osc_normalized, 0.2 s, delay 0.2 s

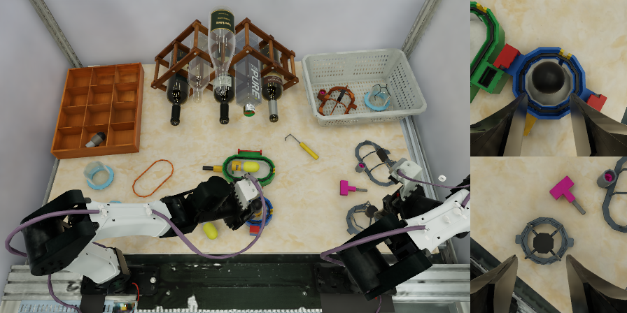R 150 -370 146, 58 49 -65, 64 -77 0, 50. L 179 -39 70, 36 -76 -54, -91 -42 0, 44. Camera -153 -37 957, 48 4 -87, 0 -100 -4

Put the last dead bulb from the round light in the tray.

[0.000, 0.000, 0.000, 0.000, 0.000, 0.000, -0.14, 0.010, -0.022, -0.014, 0.005, -0.002, 0.001, 0.00]
